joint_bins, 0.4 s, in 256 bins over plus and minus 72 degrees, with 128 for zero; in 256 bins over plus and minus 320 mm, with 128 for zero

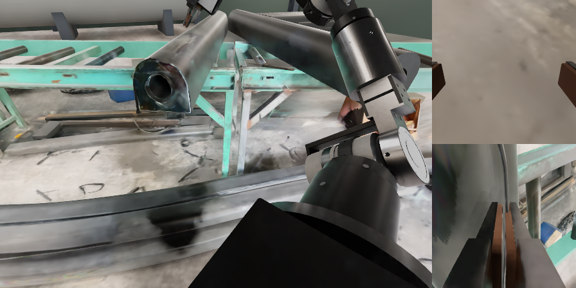R joints 43 54 -18 -32 111 91 -116, 727 -650 919, 54 11 -83, 76 34 54, 1. L joints -81 -88 104 -100 16 46 -20, 634 470 173, 74 2 -67, 1 -100 -1, 74. Torso joints 135. Base. Head -52 37. Camera 109 -46 1017, 50 -63 -60, -78 -63 1

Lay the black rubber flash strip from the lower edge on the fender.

128 126 127 124 127 123 130 0 128 128 128 128 128 128 128 255 128 128 128 128 128 128
